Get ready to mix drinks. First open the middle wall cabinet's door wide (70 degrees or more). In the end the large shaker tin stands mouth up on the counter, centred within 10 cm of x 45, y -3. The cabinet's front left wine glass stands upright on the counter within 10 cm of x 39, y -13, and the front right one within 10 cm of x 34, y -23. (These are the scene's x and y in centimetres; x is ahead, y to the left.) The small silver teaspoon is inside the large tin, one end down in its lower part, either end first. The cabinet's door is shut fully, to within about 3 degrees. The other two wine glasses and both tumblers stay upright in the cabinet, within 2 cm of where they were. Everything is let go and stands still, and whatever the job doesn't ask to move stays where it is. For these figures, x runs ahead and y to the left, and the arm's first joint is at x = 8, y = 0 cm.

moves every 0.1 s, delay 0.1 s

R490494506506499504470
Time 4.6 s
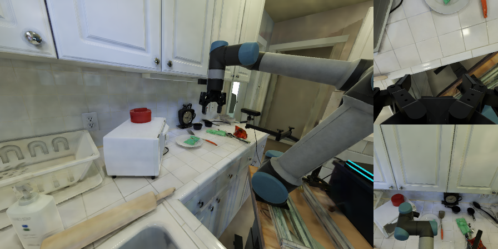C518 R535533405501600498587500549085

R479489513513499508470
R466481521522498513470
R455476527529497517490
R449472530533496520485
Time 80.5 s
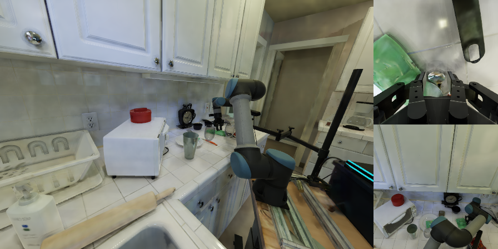C518 R586602542518594471585500553036

hold
hold
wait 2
R500501500499500500464
R500501500499500500464
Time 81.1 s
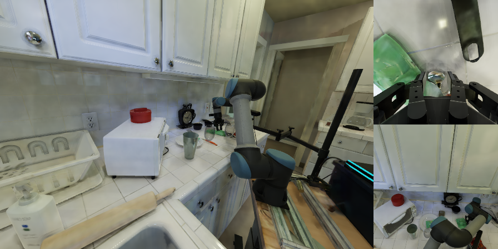C518 R586602542518594472585500553036

R500501500499500500464
hold
R500502501499500500473
R500502501500500500473
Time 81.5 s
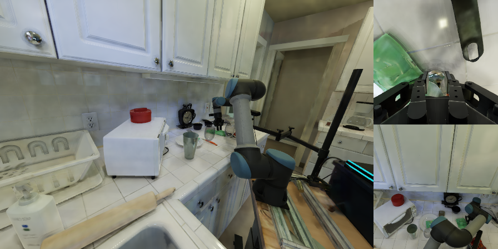C518 R586601542518594471585500553027

R500501501500500500473
R500501500
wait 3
R497497503502500502490
R494493507505500504490
R489489512508500507490
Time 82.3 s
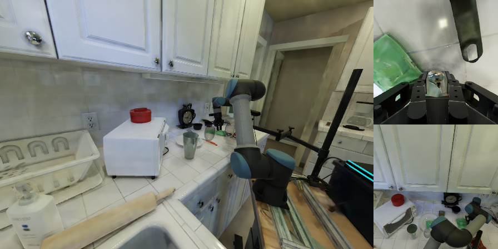C518 R586601542518594471585500553027

R485485516510500509490
R482480518513500512490
R481477520515500513490
R483474518517500515490
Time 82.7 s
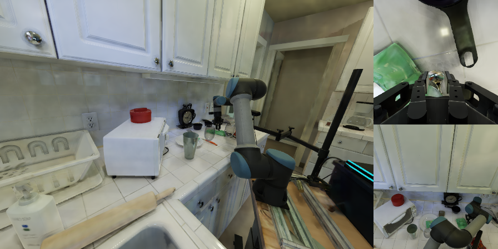C518 R583599546511597478585502553027

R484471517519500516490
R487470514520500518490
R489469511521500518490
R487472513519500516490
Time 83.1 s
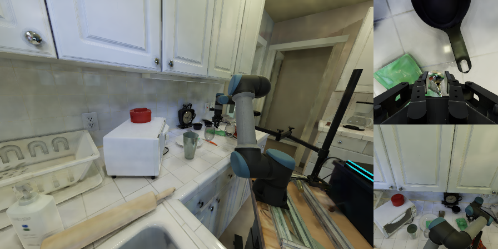C518 R580593550498600493584506553027

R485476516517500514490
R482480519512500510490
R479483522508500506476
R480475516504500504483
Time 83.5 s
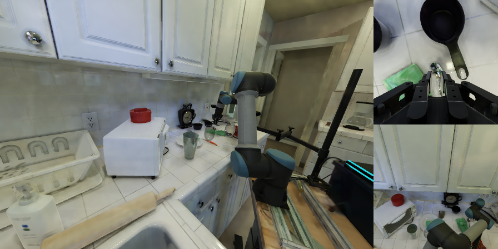C518 R576588554486599506584508554014

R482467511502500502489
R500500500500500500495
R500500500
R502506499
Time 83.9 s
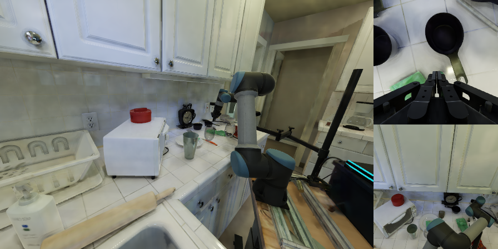C518 R573584557484598508584509554001

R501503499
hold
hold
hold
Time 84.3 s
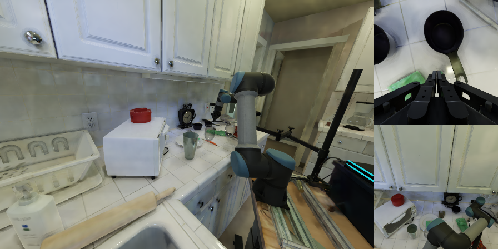C518 R574585557485598508584508554001

R501503498497498496535
R502505496494497493535
R504508494490494486535
R505510492486492482535
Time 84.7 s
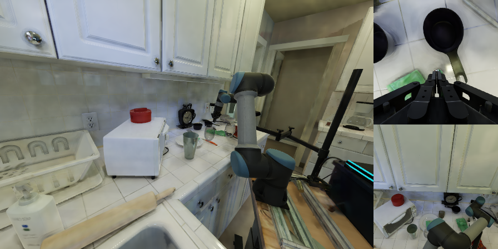C518 R574586556487599506583507555008

R506512490483491478521
R506512490482490476506
R506511490483491477500
R505510491484491479500
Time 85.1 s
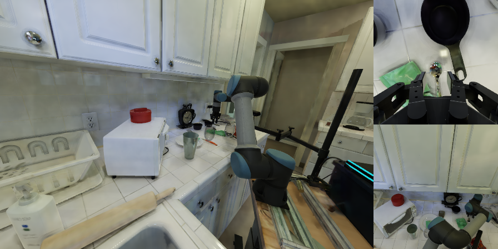C518 R576589554504600493580501560036

R504507493487493483500
R502506494489494486500
R501503496493496491500
R500502498496497494500
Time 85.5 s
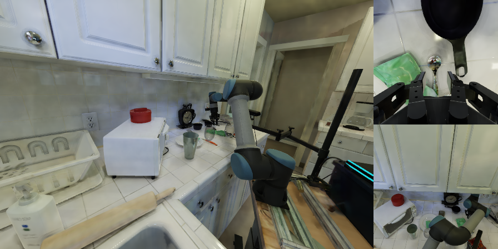C518 R578591552520596482576496565036

R499500499498498497500
hold
hold
R498499500
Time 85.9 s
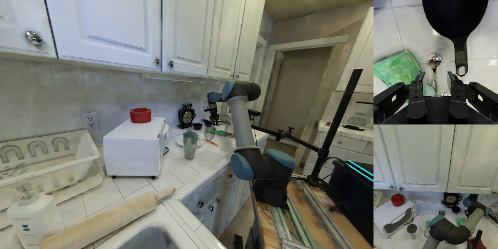C518 R578592552524595480575495566036

hold
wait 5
R500507499
R499513498501499501500
R498519498
